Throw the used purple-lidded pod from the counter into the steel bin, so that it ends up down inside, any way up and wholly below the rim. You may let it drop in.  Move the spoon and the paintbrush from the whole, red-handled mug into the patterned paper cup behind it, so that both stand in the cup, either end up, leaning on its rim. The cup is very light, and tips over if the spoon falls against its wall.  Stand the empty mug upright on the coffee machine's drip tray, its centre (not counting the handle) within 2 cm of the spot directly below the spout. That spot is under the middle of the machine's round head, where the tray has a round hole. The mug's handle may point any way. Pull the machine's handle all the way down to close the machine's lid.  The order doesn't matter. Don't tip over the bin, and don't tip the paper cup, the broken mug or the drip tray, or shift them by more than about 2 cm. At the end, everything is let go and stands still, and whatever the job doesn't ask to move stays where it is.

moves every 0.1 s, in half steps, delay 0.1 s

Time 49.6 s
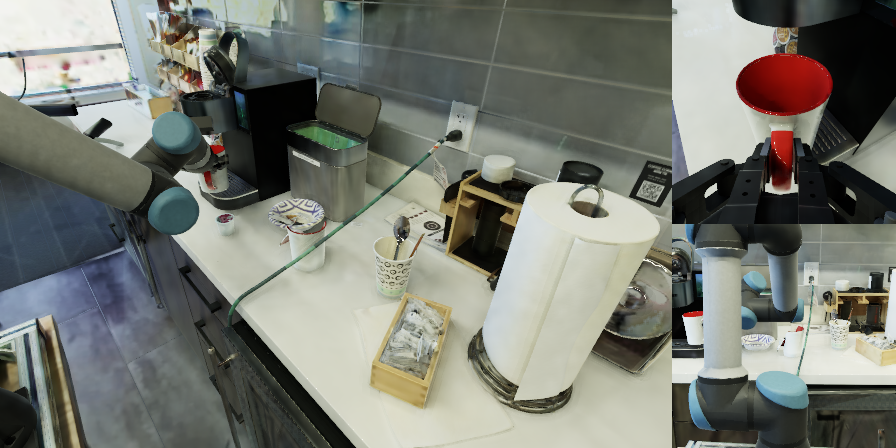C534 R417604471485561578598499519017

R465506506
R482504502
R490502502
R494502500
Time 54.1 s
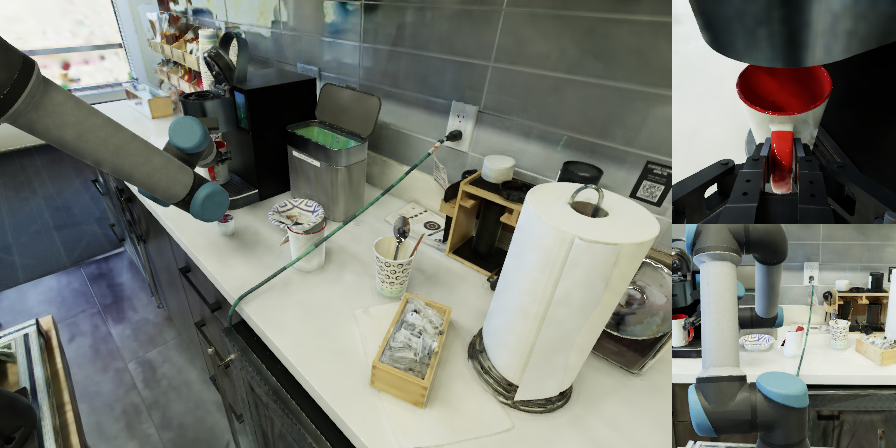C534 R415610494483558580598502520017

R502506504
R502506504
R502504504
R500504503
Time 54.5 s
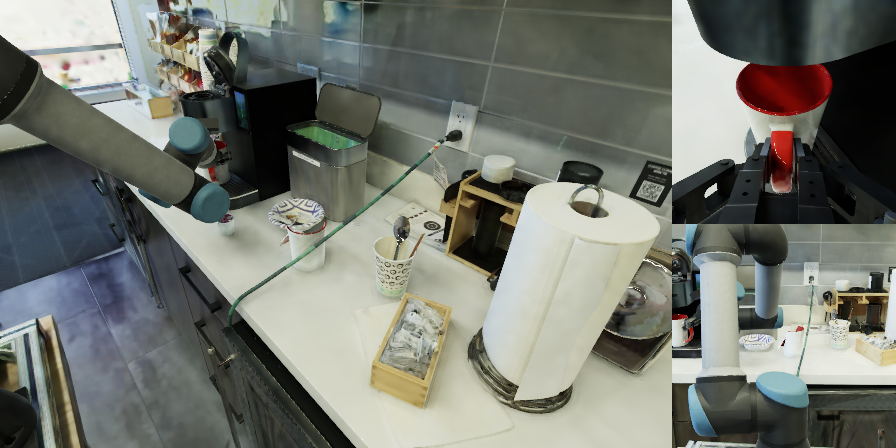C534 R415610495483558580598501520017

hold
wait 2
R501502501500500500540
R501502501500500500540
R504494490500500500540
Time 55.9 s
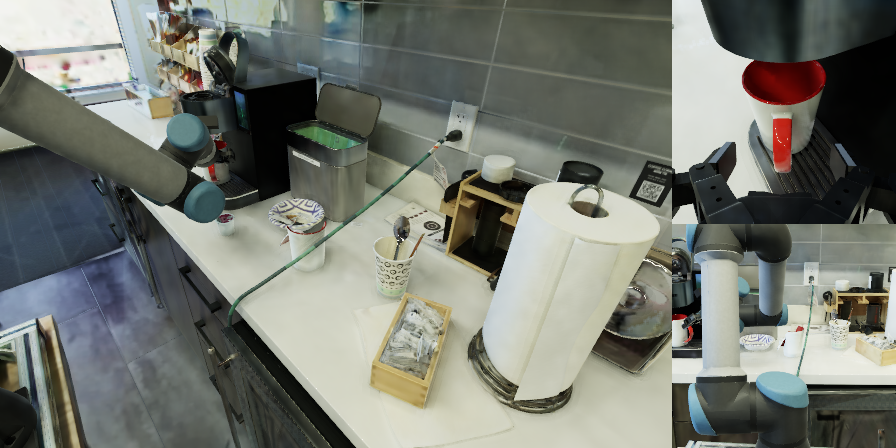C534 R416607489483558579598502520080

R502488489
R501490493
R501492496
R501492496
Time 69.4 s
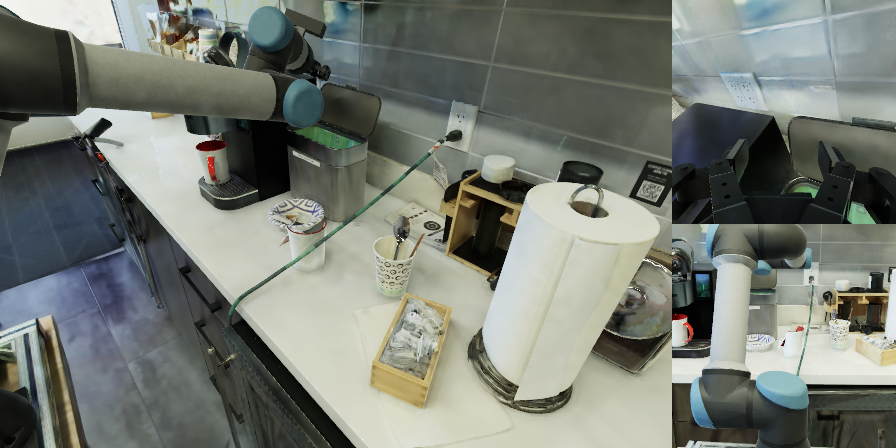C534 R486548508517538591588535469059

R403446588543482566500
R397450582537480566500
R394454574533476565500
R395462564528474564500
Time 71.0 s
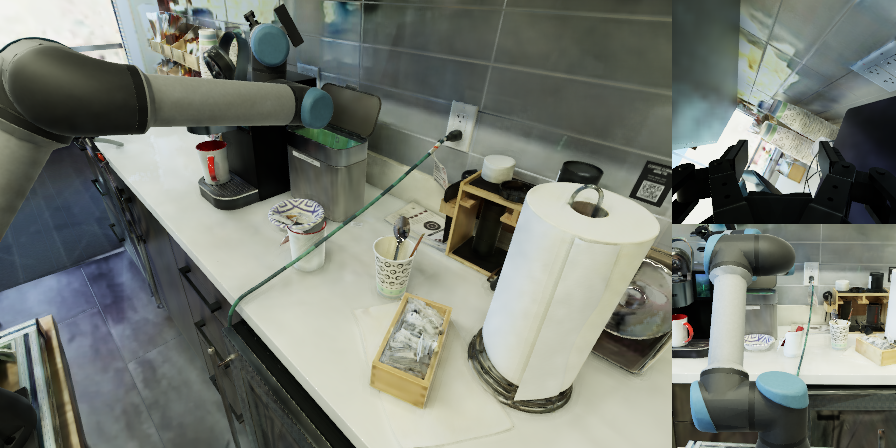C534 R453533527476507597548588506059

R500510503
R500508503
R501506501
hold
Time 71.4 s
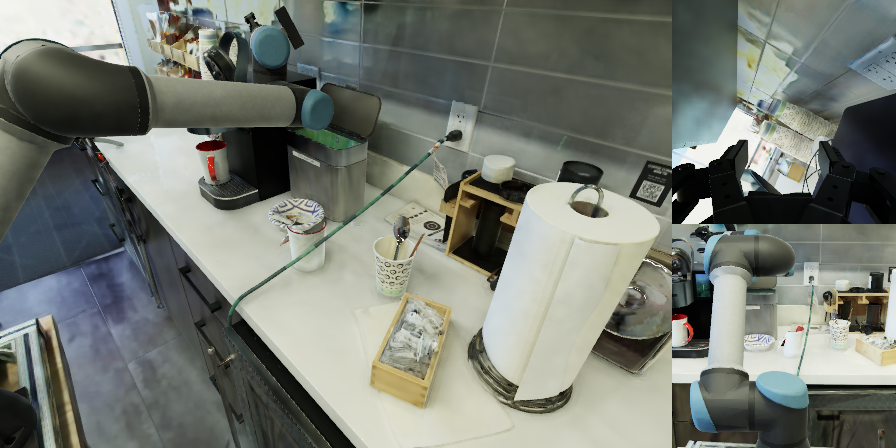C534 R453534527476507597547588505059

hold
hold
hold
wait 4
R489502500500500500460
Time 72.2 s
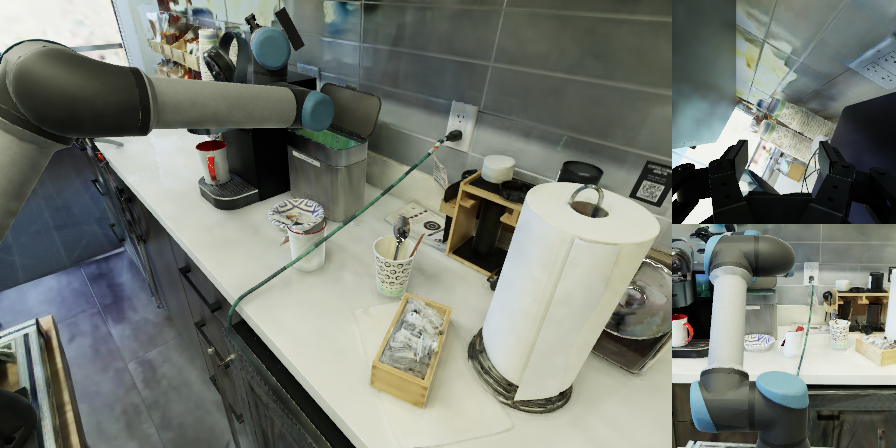C534 R453535527476507597547588505059

R479508502500500500460
R478510504500500500460
R470512497
R467514492500500500460
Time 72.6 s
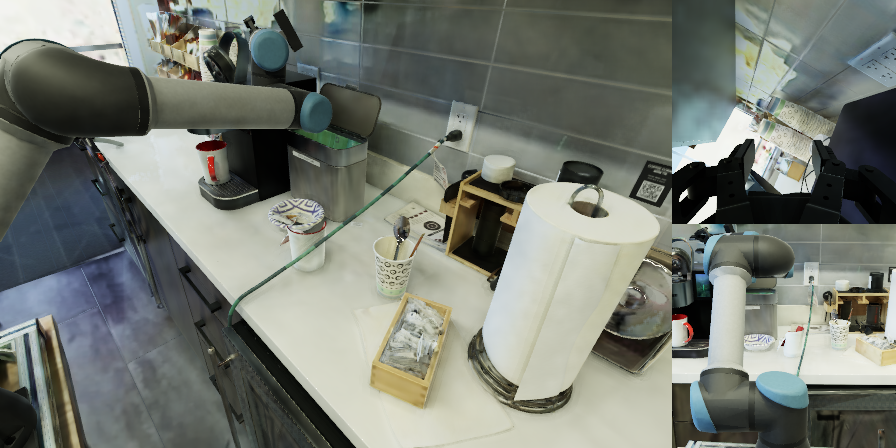C534 R452536528476507597547588505042

R468510490500500500465
R468500484501500496479
R467490480502500491481
R465482476505498488488
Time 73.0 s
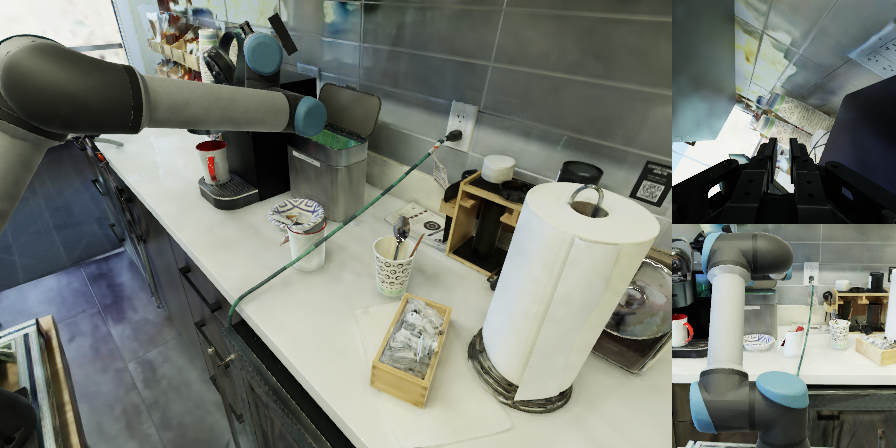C534 R448537526476507597548588505003

R472482480504498490500
R469480477505498488500
R468480476504498487500
R464478475505498486500
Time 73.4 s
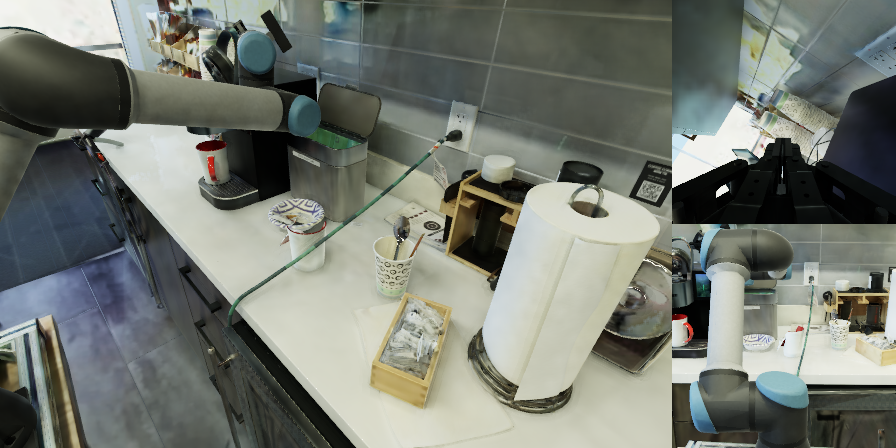C534 R446536524476507597551586507002

R461478472506498484499
R459478471506498484499
R458480469508500483499
R456482468506500481499
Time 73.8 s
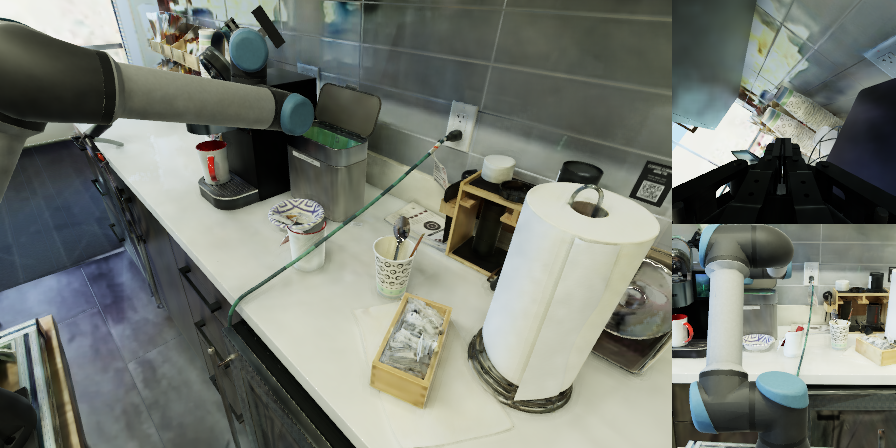C534 R442534521475506597557582509002

R456484468506500481499
R455486469506498481499
R455488469507498477499
R455488469507500474499
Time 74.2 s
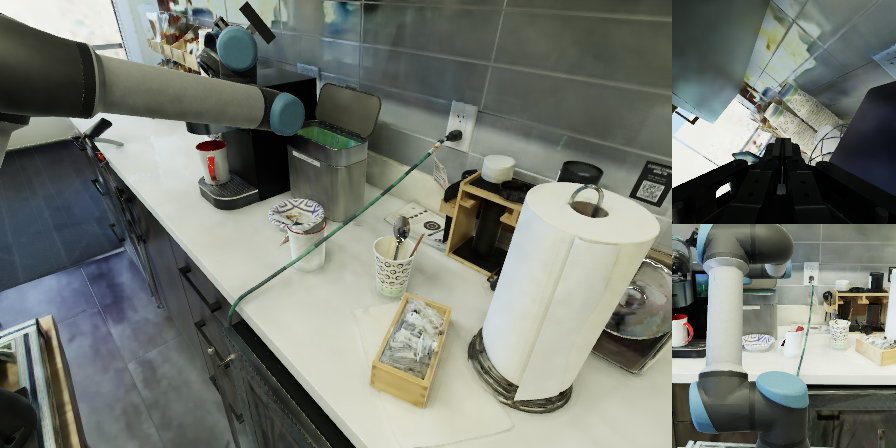C534 R437532517476506597563577511002

R453490468507500471499
R461492475505500477499
R461494475505500477499
R461496475506500476499
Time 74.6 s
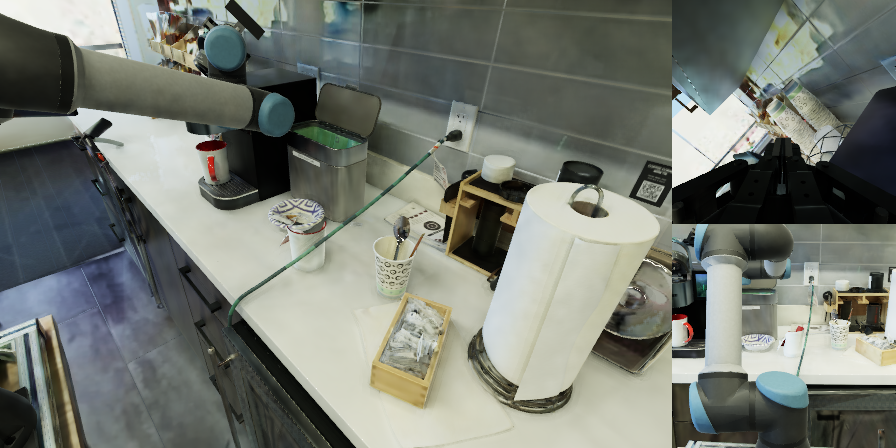C534 R433532514477506597570571513002

R458496472507500474499
R462496476506500478499
R462498476507500477499
R461500475507500474499
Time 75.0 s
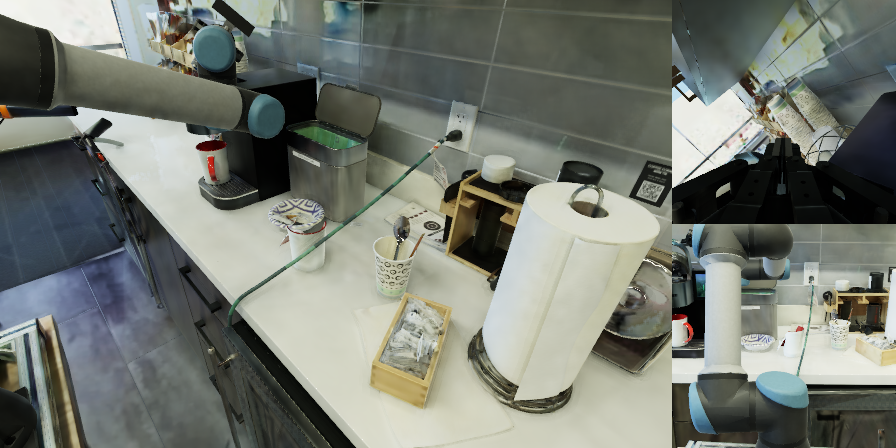C534 R429531511477505597576563514002

R459502473509500473499
R464502478507500477499
R462504476507500477499
R462506476507500474499
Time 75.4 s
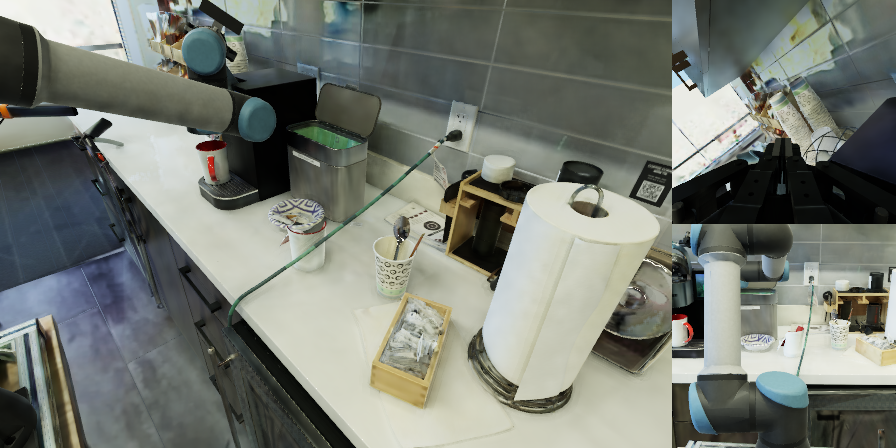C534 R425532508478505597583554516002

R458508475509502473499
R464508478507502477499
R464510478506502476499
R462512476507500474499
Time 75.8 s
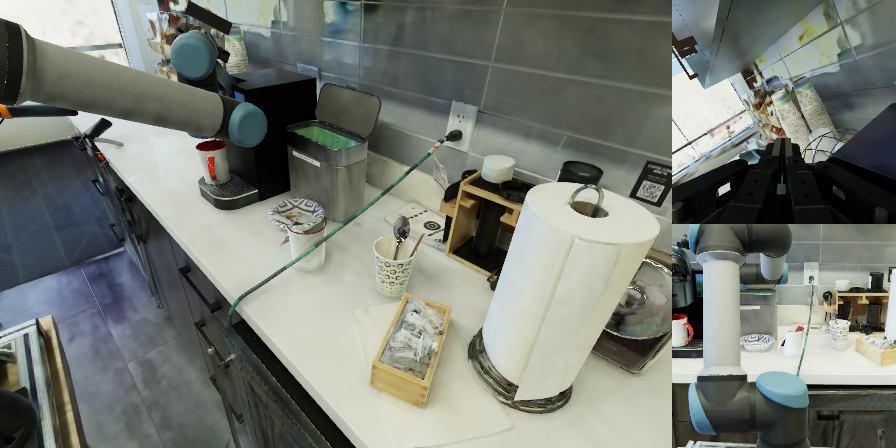C534 R421533506479504598587546517002

R461514475506500473499
R465514479506500476499
R465516479505500474499
R465518479506502473499
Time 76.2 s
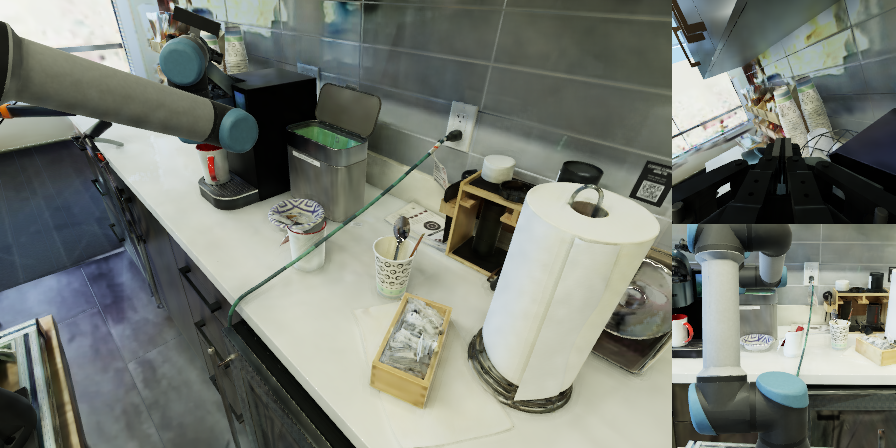C534 R417535503479504598592536518002

R464520478506502473499
R467518480506502476499
R467520480506500476499
R467524480505500474499
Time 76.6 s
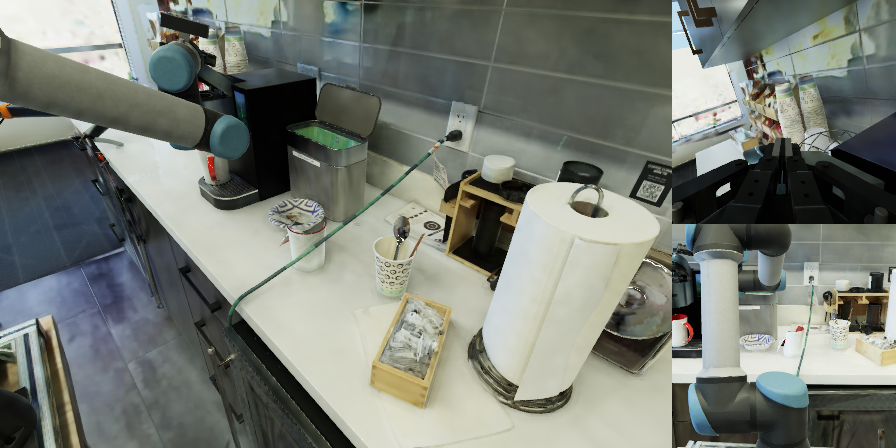C534 R413538501481504598595524518002

R466526477506500473499
R471522481505500477499
R471526481505500477499
R472526483505498477499
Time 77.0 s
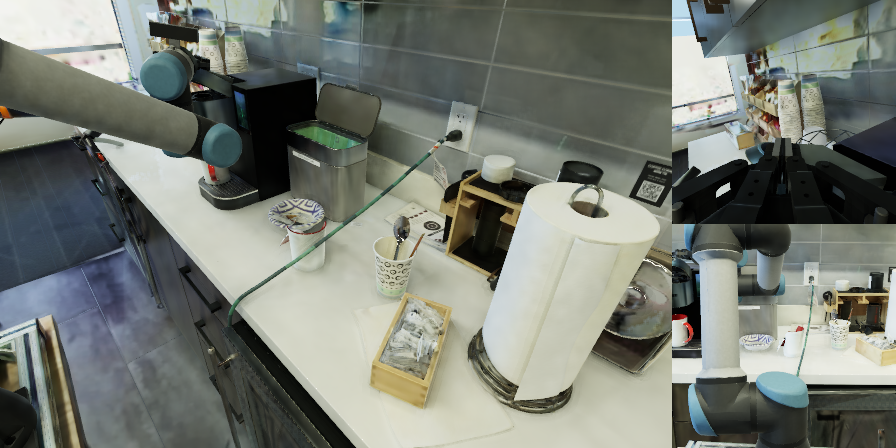C534 R410541499481503598597514518002

R472528483503498476499
R475526483505498477499
R477526484503498481499
R480526487504500487499
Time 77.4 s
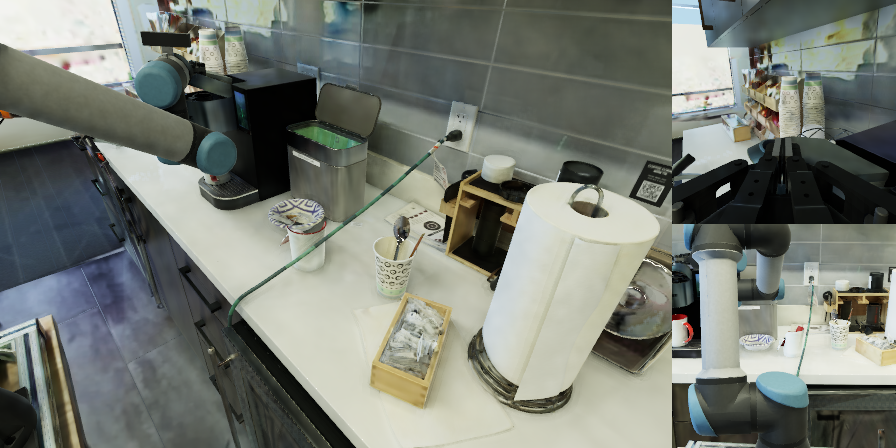C534 R408544497481504598598504519002

R481526488502500491499
R483524489
R484524491
R487524491
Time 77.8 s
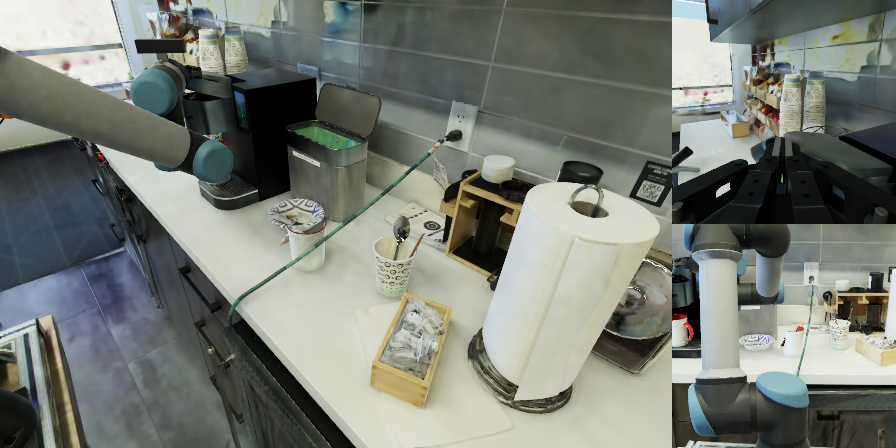C534 R406546496481503598598501519002

R488524492
R490522493
R491522495
R493522496
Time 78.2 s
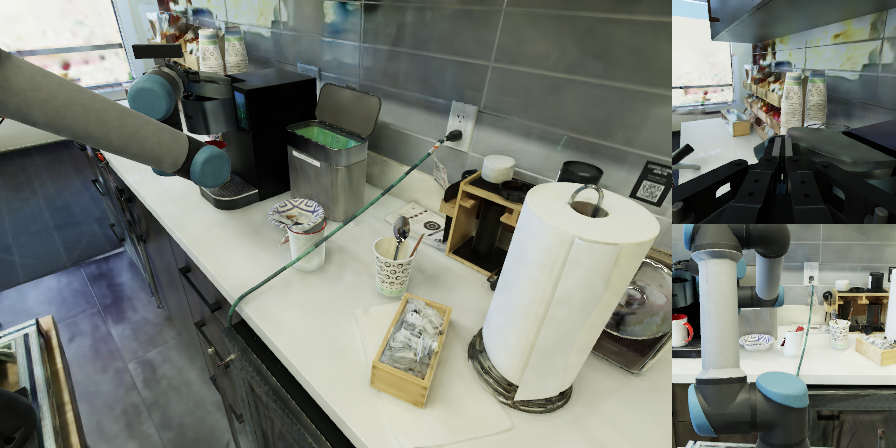C534 R405548495481503598598500519002

R494520497
R494520497
R496518499
R496516499
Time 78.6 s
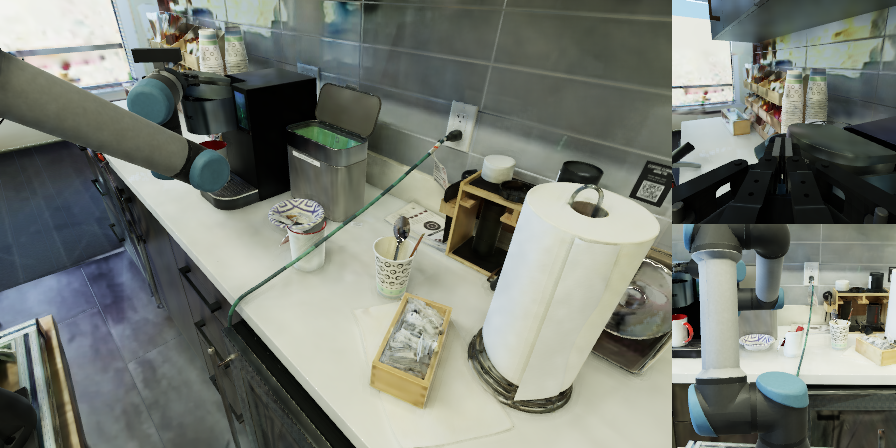C534 R404550494481503598598500519002

R496516499
R496516499
R496516499
R496514499
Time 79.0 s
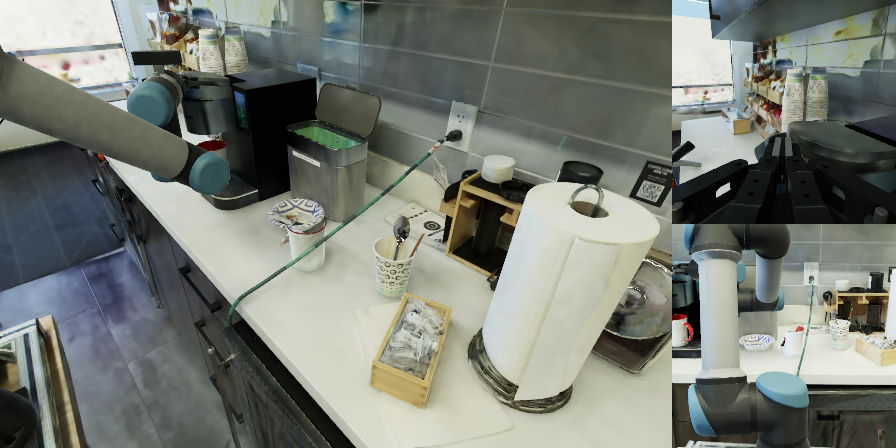C534 R404551494481503598598500519002

R496514499
R496514499
R496514499
R496514499
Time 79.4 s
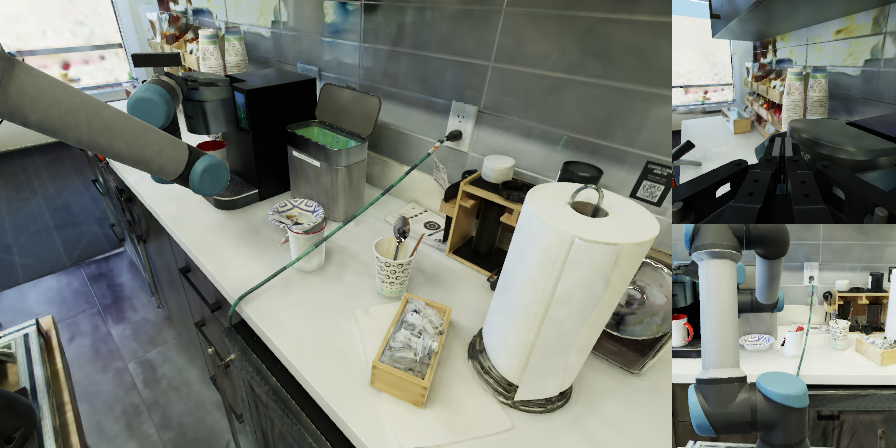C534 R404552494481503598598500519002

R496514499
R496514499
R496512499
R496510499
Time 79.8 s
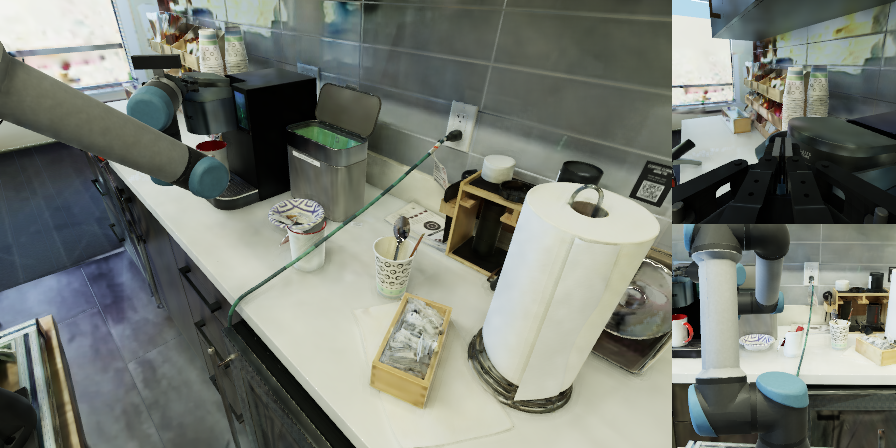C534 R403553494481503598598500519002

R499508499
R499508499
R499506499
R499506499
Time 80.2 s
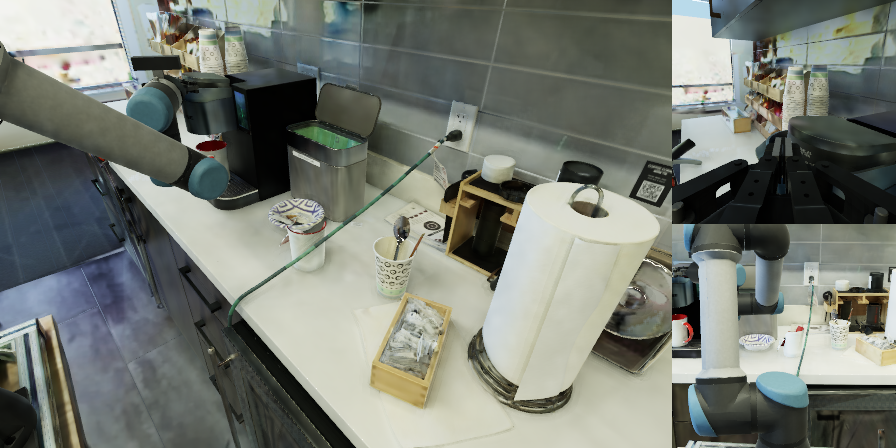C534 R403554494481503598598500519002

R499506501
R499506501
R499506501
R499506501
R499506501
R499506501
R499506501
R499506501
R499496501499500499540
R499486501499500499540
R497478492497500500540
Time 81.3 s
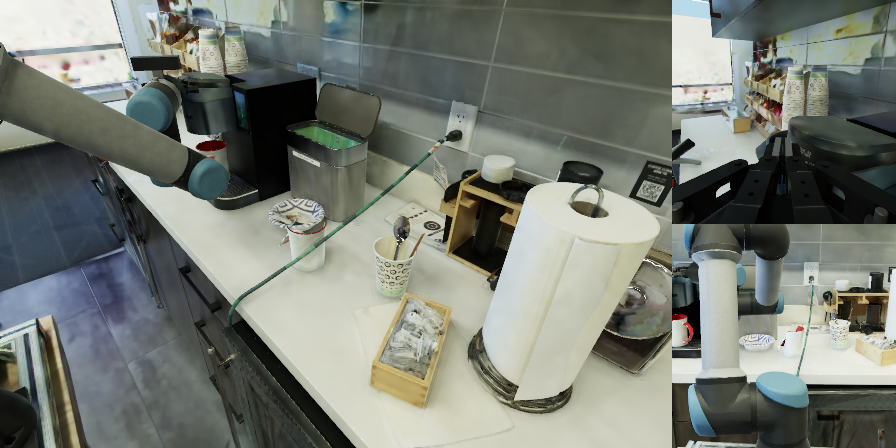C534 R403554494481503598598500519002

R496470483499500501540
R496464475500500500540
R497462468500500500540
R497460465500500500531
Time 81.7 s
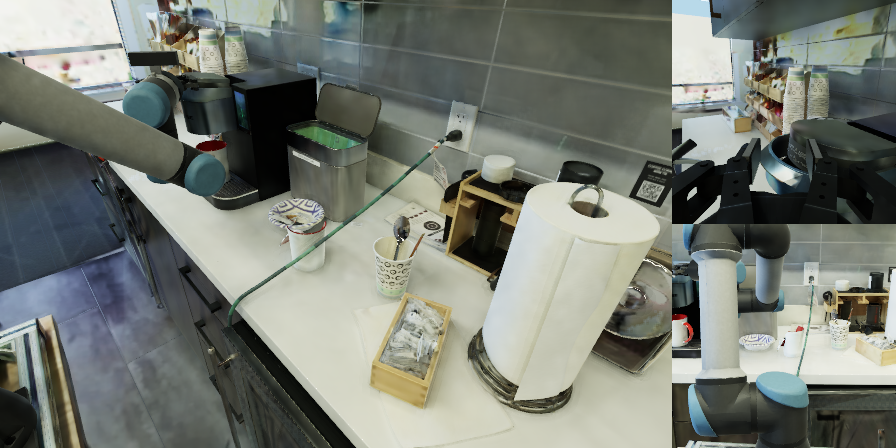C534 R403551492481504598598500519041

R497460462500500500528
R496460463500500500521
R497468470501500499509
R499476480
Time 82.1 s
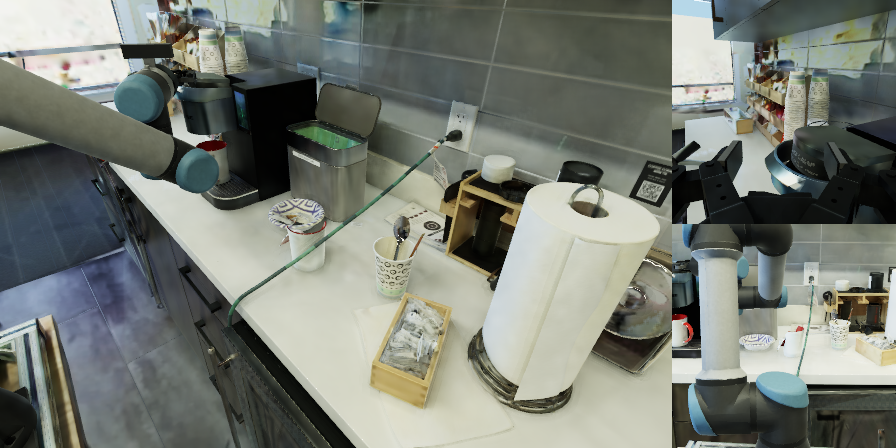C534 R402547488481504598598500519069

R501484487
R501490493
R500492494
R501494496
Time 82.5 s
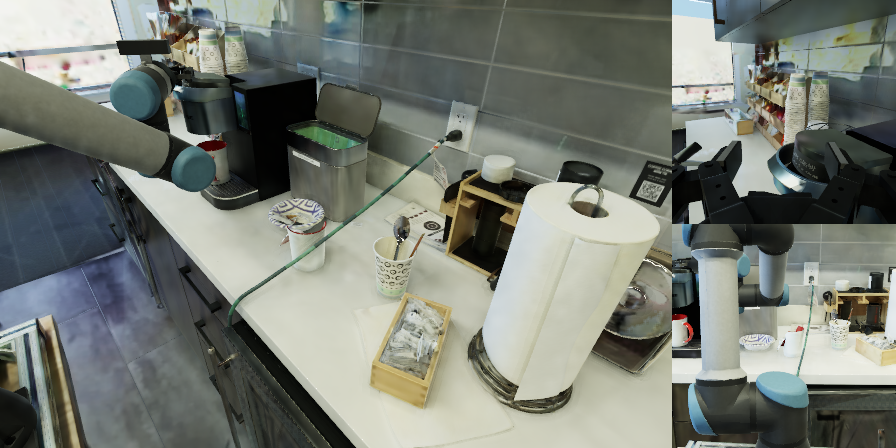C534 R402546487481504598598500519070

R500494497
R500496497
hold
hold
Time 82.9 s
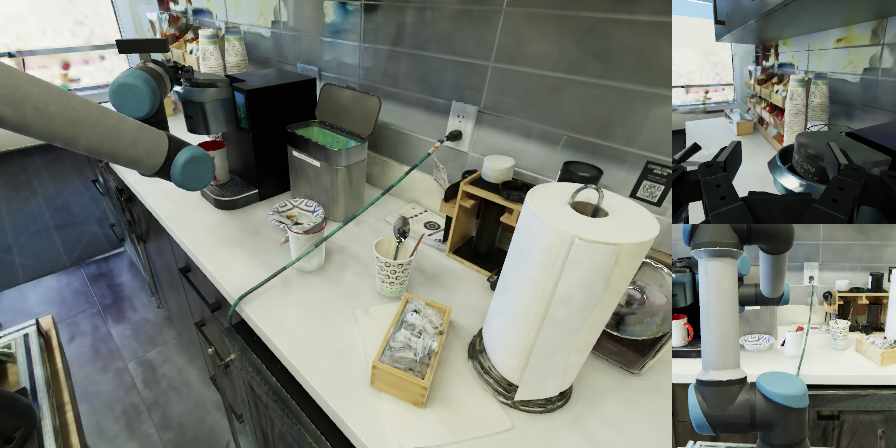C534 R402545486481503598598500519070

hold
hold
hold
hold
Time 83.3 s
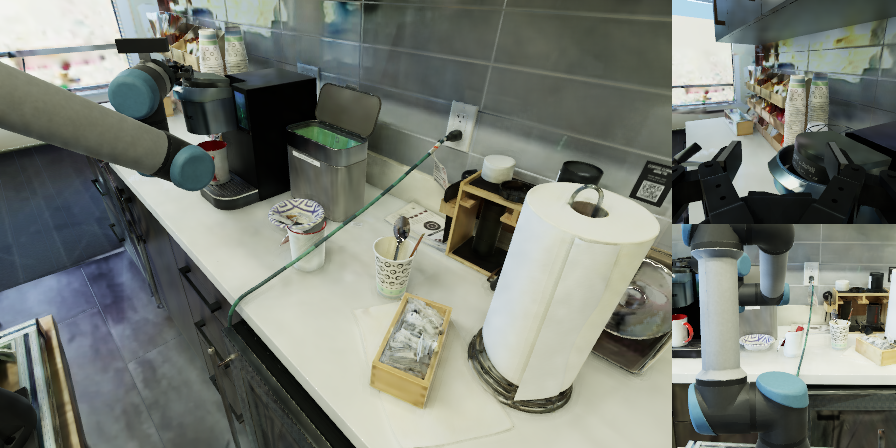C534 R402545486481503598598500519070

hold
hold
hold
hold
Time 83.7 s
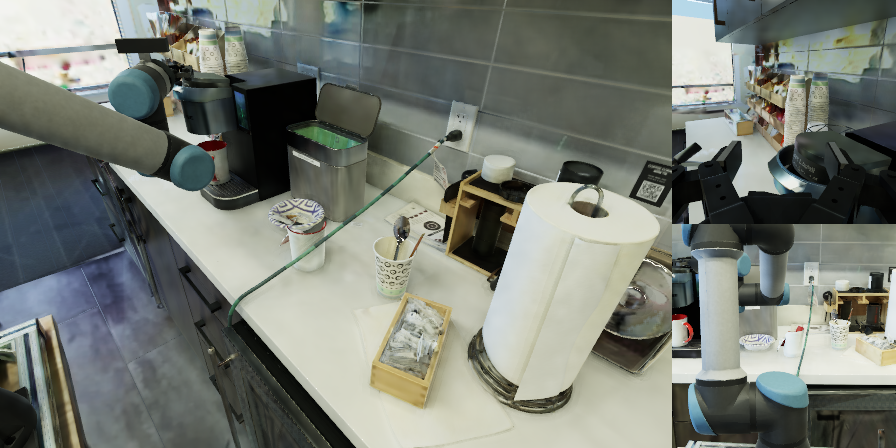C534 R402545486481503598598500519070

hold
hold
hold
hold
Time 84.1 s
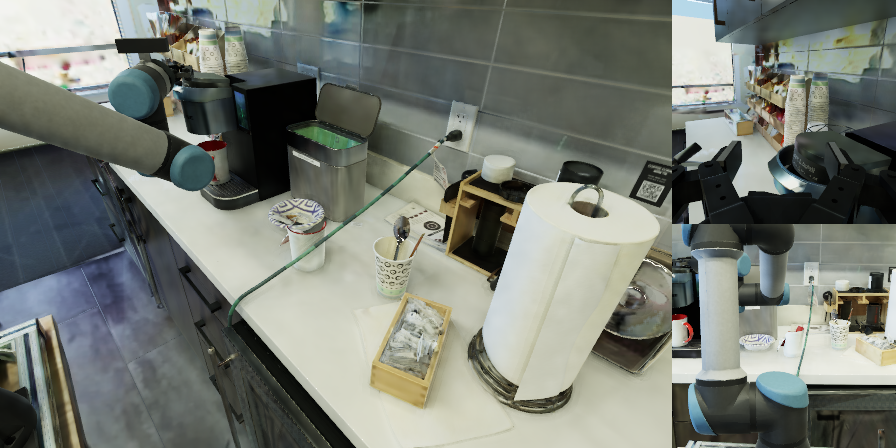C534 R402545486481503598598500519070

done
